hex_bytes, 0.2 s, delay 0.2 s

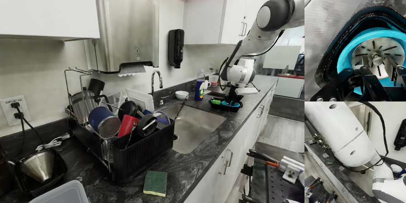R 568 396 1001, -2 98 22, -99 0 -10, 32. Camera 428, 0 34 94, 100 1 0

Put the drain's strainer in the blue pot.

83B8C76B37FD7DD7BF2DE
